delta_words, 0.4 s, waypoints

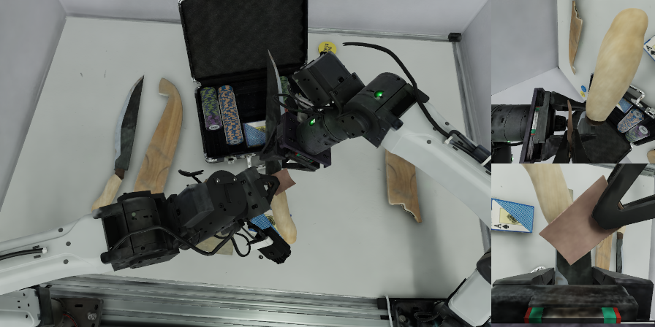R 56 627 270, -57 82 -5, -82 -56 13, 41. L 44 581 205, 68 53 51, -58 81 -6, 4. Camera 851, 0 92 38, 100 0 0

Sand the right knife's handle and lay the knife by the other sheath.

R left 8 up 10 away 2 tipaway 1 tipleft 3 close 14 L left 3 up 8 near 18 tipnear 4 cw 5 tipright 1 close 4
